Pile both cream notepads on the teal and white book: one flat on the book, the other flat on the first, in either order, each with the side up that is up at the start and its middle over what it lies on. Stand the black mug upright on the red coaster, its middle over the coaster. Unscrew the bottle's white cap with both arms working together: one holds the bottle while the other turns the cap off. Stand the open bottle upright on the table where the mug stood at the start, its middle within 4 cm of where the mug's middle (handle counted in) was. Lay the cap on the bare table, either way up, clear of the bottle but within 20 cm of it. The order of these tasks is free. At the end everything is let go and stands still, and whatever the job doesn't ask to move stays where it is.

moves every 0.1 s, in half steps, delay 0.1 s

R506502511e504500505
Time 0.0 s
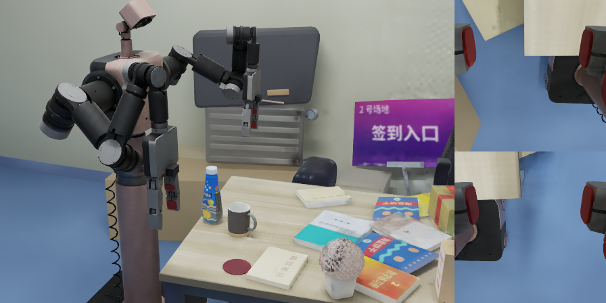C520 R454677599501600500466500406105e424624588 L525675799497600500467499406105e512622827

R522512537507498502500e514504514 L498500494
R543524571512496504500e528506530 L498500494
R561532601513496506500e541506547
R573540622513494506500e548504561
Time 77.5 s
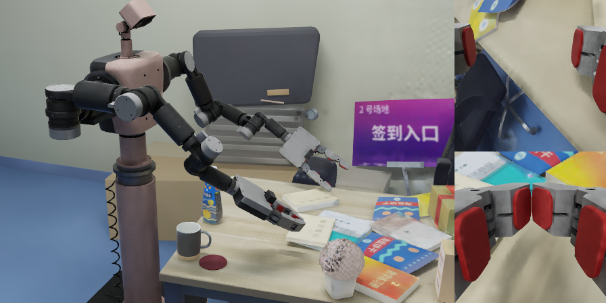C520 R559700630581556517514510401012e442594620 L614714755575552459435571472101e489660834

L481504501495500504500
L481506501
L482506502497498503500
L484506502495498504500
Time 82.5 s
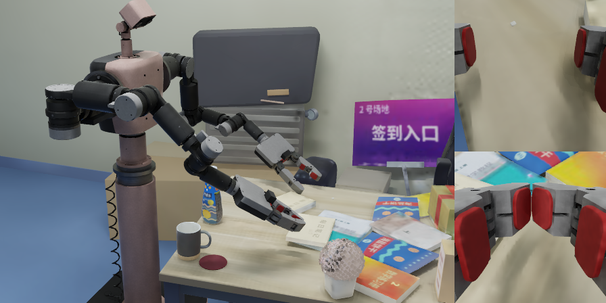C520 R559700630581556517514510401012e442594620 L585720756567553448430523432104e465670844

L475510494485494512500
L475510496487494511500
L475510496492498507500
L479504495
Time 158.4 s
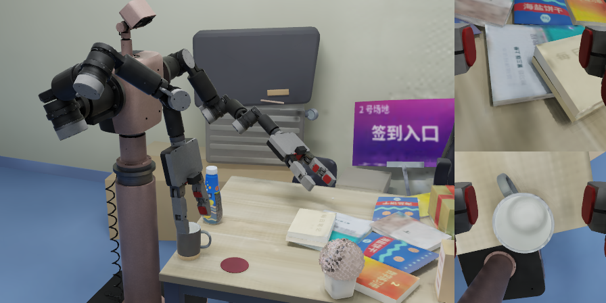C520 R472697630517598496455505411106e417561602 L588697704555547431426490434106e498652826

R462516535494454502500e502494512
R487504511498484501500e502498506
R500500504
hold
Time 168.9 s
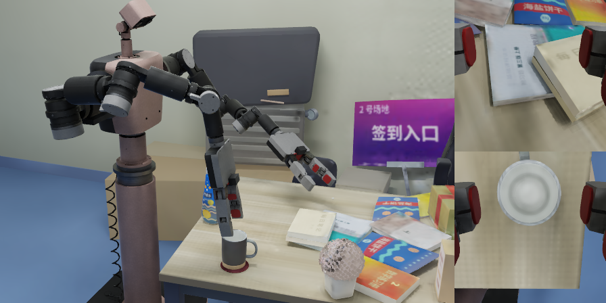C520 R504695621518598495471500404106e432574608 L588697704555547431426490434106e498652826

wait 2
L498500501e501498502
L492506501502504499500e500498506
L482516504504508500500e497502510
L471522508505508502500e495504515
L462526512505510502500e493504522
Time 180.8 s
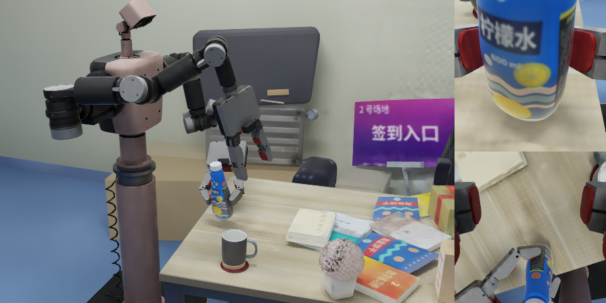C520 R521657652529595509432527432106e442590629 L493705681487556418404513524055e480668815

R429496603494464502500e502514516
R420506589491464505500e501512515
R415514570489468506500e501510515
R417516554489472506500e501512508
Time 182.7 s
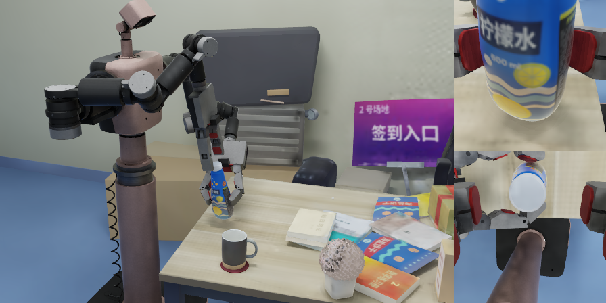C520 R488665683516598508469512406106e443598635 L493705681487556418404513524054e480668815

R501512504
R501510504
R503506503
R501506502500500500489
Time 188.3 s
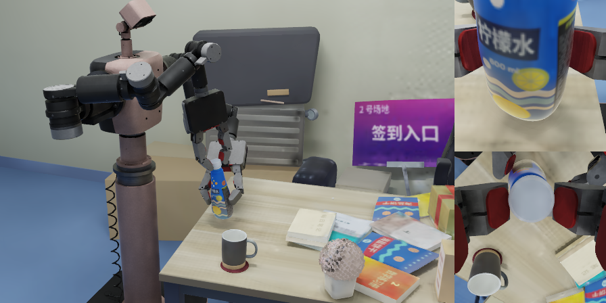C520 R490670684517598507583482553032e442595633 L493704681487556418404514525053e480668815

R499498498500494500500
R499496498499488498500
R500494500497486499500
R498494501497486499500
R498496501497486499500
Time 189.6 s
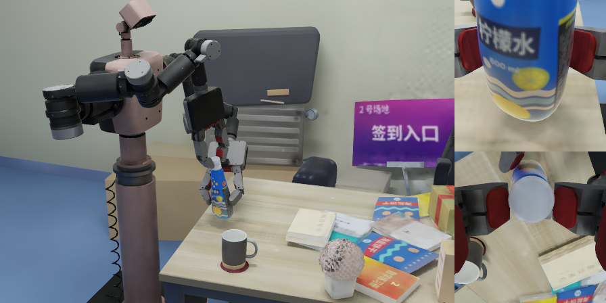C520 R489668684516598507568484572032e441593633 L493705681487556418404513525053e480668815

R500496500497492499500
R500494500499492498500
R500494500500492500500
R499496498498494501500
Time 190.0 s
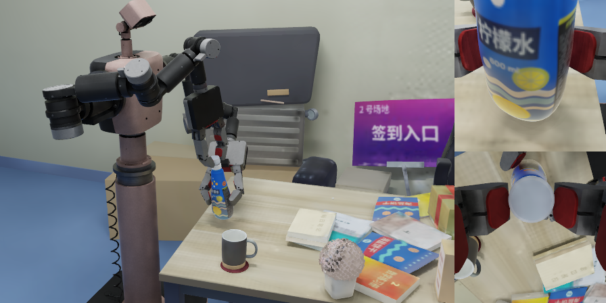C520 R489667684516598507563484576032e441592633 L493705681487556418404513525053e480668815

R499496498497494499500
R500496500499492498500
R500496500500492500500
hold
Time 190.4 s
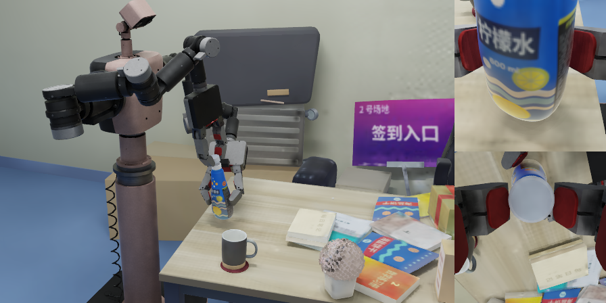C520 R489666684517598507558485580032e441591633 L493705681487556418404513525053e480668815

R500496500
R500496500500498500500
R500496500497496499500
R497494499
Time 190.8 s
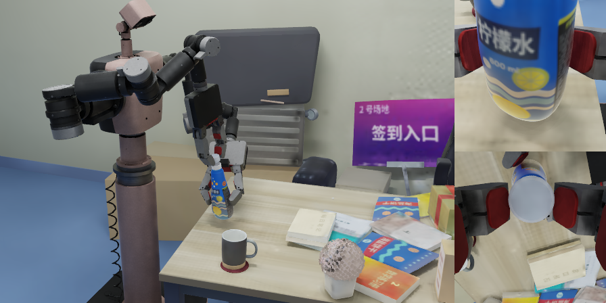C520 R489665684516598507556485581032e441591634 L493705681487556418404513525053e480668815

R498494501500498500500
R500496500500496500500
R499496498
hold
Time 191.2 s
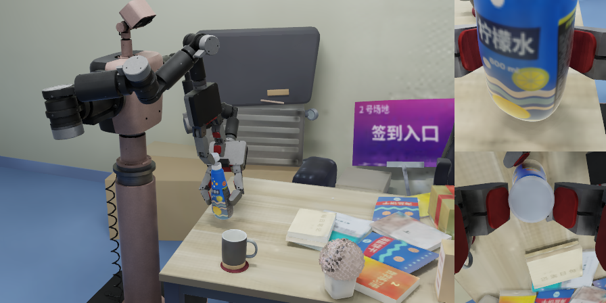C520 R488664684517598507554485583032e441590634 L493705681487556418404513525053e480668815

hold
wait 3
L514498486496492501490e485508493
L549496459490476508490e454520468
L578500439487460516490e423526441
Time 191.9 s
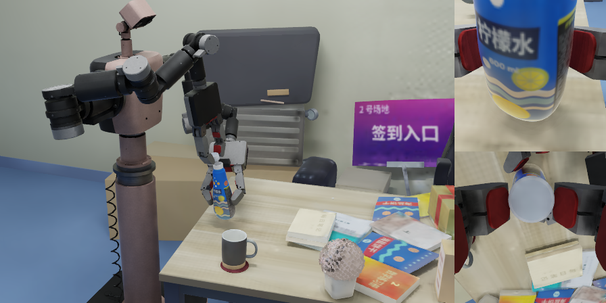C520 R488664684517598507554485583032e441590634 L497704679491554416403513519053e477669813

L587514442488452519490e409522431
L568526460492458518490e413512436
L538524482496474512490e442504457
L511512494498490507490e477500483
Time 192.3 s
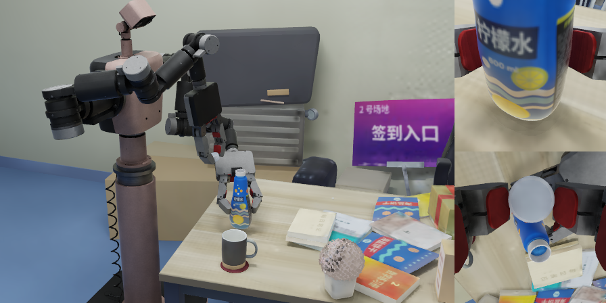C520 R488664684517598507554485583032e441590634 L513708669511548413401502488053e461673801

hold
hold
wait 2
R504508494502504499500e502506495
R514528480504514500500e504526477
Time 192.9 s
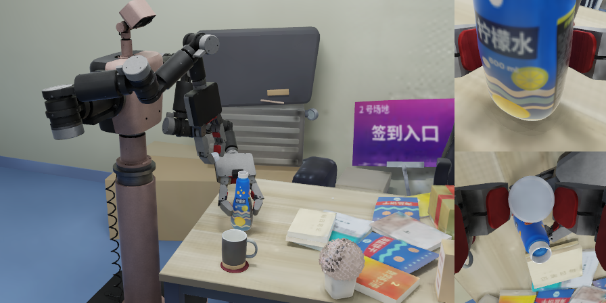C520 R489664683517598507555485582032e441591633 L514709668513548413401500485053e458673799

R521556458507530502500e506550459
R522586439508542504500e504576441
R516610422508550505500e496594431
R502628414508556505500e483608425
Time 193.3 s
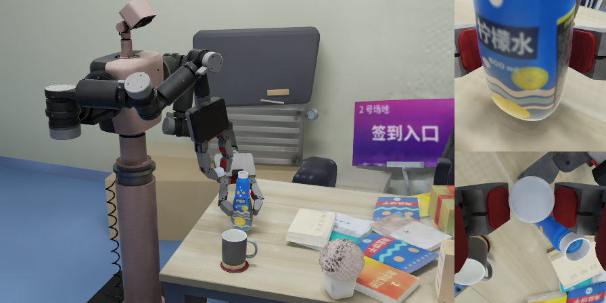C520 R493678673517598508574482565032e441603623 L514709668513548413401500485053e458673799

R483640408507558506500e466614425
R467638410505556507500e454608432
R453630417502550506500e446596441
R447610430500540504500e447578454
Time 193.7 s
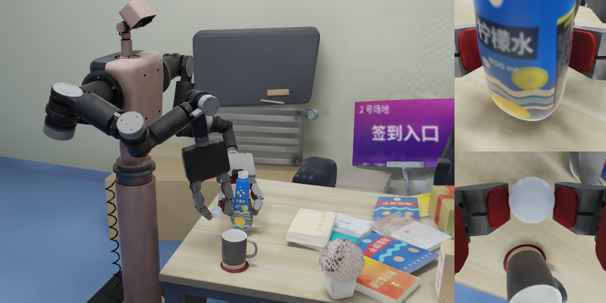C520 R489707654516599505595483527032e434625609 L514709668513548413401500485053e458673799

R451582448498530505500e454556468
R467550469500518504500e472532482
R488518490e488512491
R497502499
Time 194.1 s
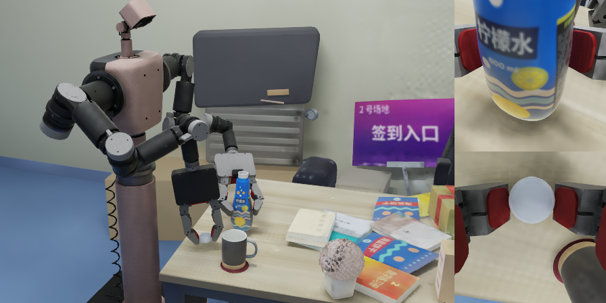C520 R481722645514599502599486508032e426636602 L514709668513548413401500485053e458673799

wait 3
R500502500
R500504500
R500506500
R500506500
R500504500
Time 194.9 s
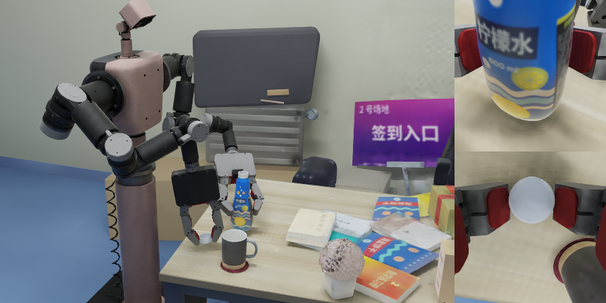C520 R481723645514599502599486508032e426637602 L514709668513548413401500485053e458673799

R500504500
R499506498
R499506498
R500506500
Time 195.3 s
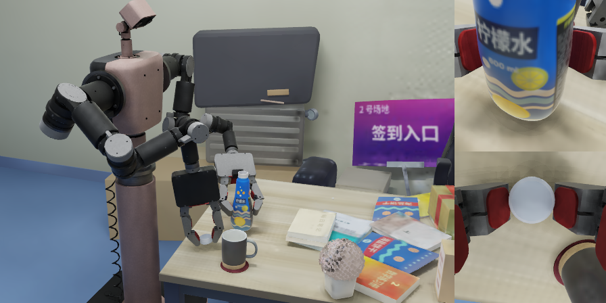C520 R482724645514599502599486508032e426637602 L514709668513548413401500485053e458673799

R500504500
R498504501
R498506501
R500504500
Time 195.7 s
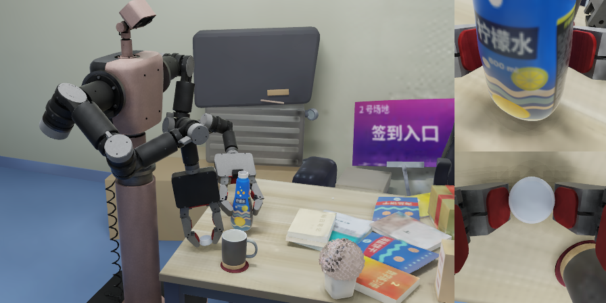C520 R481725645514599502599486507032e426638602 L514709668513548413401500485053e458673799

R500504500
R500504500
R500504500
R500506500
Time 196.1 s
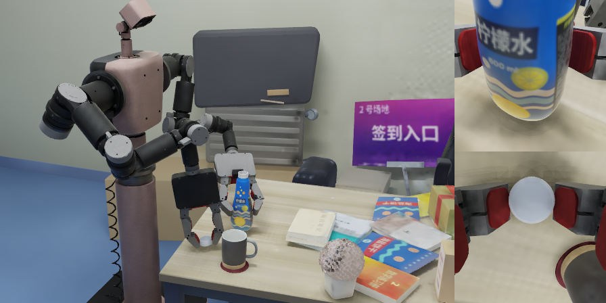C520 R482725645514599502599486507032e425638602 L514709668513548413401500485053e458673799

R500506500
R500504500
R500504500
R499506498
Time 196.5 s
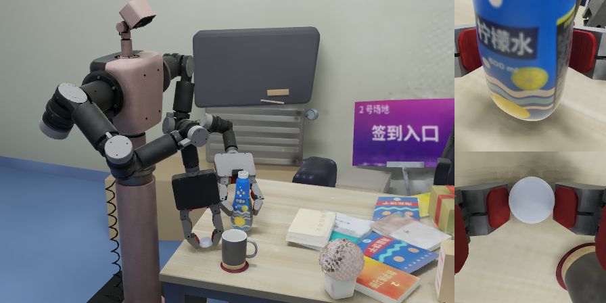C520 R482726645514599502599486507032e425638602 L514709668513548413401500485053e458673799

R499506498
R500506500
R500506500
hold
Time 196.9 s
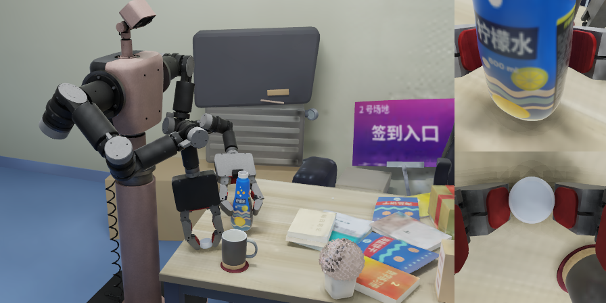C520 R482727645514599502599486507032e425639602 L514709668513548413401500485053e458673799

R498502501
R500504500
R500506500
R500506500
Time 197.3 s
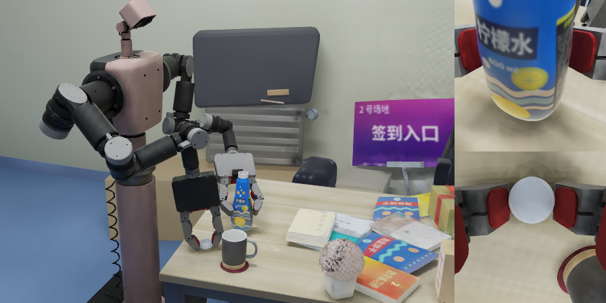C520 R482728645514599502599486507032e425639603 L514709668513548413401500485053e458673799

R500504500
R500504500
R500506500
R500500500
hold
R500498500
R498496501
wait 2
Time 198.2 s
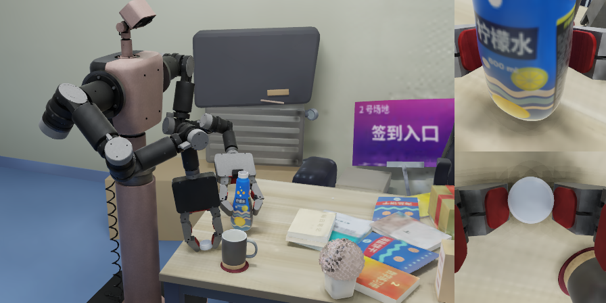C520 R482729645514599502599486507032e424639603 L514709668513548413401500485053e458673799

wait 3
L500504500
L500504500
L500504500
L500504500e514502516
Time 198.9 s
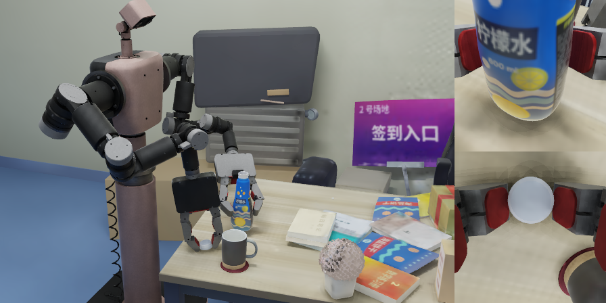C520 R482729645514599502599486508032e424639603 L514709668513548413401500485053e458673800

L500504500e518502519
L500506500
L500506500
hold
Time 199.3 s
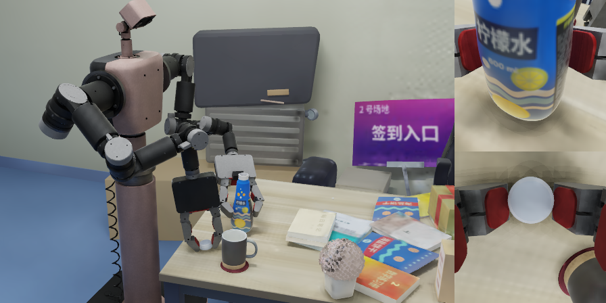C520 R482729645514599502599486508032e424639603 L514710668513548413401500485053e460673802

L500502500
L500504500
L500506500
L500504500e510500511
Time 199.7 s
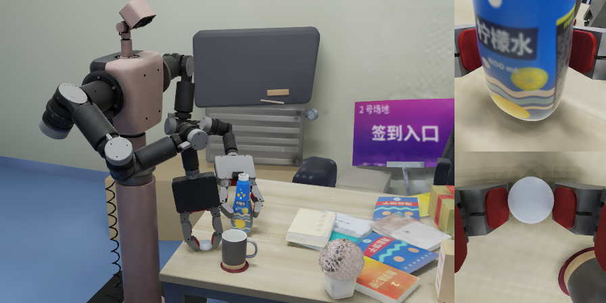C520 R482729645514599502599486508032e424639603 L514711668513548413401499485053e460673802

L500504500e512500510
L500506500
L500504500
L500504500
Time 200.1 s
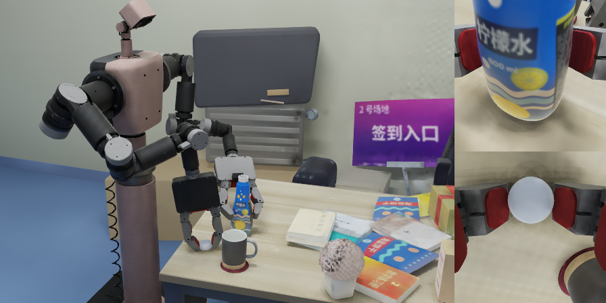C520 R482729645514599502599486508032e424639603 L514712668513548413401499485053e462673804

L502504499
L500504500
L500504500
L500504500
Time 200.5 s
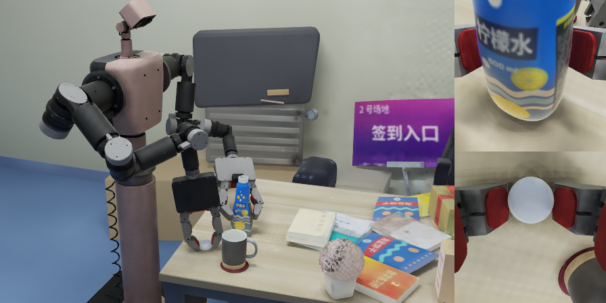C520 R482729645514599502599486508032e424639603 L514713668513548413401499485053e462673804

hold
L500504500
L500506500
L500500500
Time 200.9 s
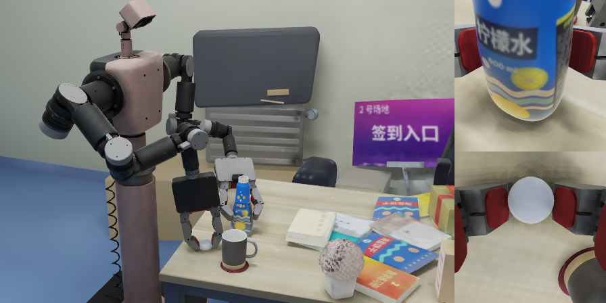C520 R482729645514599502599486508032e424639603 L514713668513547413401500485053e462673804

L500500500
hold
hold
R500498500500500500512 L500500500500500500540
